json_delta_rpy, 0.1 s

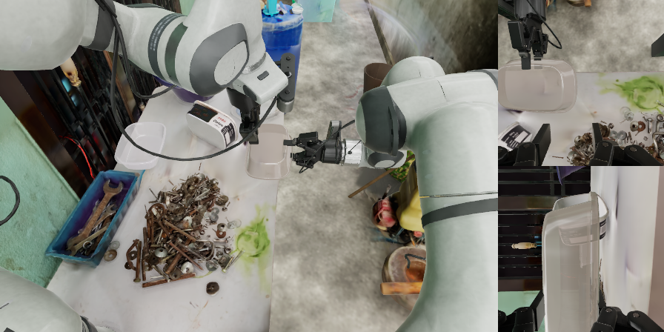R 604 -95 87, 5 100 -6, 0 -6 -100, 53. L 443 1 290, 20 -14 -97, -98 2 -20, 47. Camera -78 -21 739, 68 4 -74, 8 -100 1

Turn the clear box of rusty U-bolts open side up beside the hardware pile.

{"right": {"position": {"x": -7.7, "y": 4.4, "z": 18.3}, "rotation": {"roll": -1.1, "pitch": -0.2, "yaw": 0.2}, "grip": 0.14}}
